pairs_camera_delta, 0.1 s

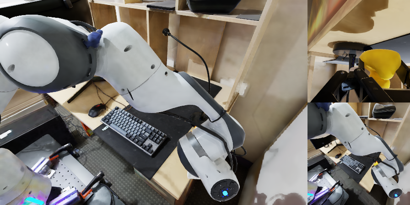R 196 156 697, 9 -15 98, -100 -3 8, 55. Camera 643, -1 -76 -65

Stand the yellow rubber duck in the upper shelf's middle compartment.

position x=-17 y=-3 z=-13 rotation rx=-0.5 ry=-1.4 rz=+0.8 grip=-40
